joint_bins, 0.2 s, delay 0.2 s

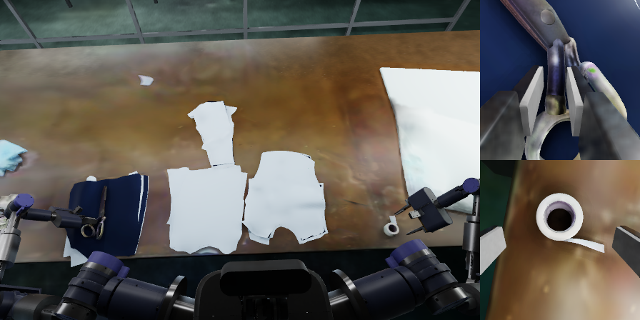R joints 78 -40 -44 -87 71 121 -108, 310 -663 87, -8 37 -92, 98 21 0, 86. L joints 100 34 -107 -68 -95 81 49, 396 739 36, 18 -56 -81, -55 -74 39, 18. Camera -100 32 1253, 55 1 -83, -3 -100 -3

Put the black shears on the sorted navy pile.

128 128 128 128 128 128 128 245 128 128 128 128 128 128 127 95
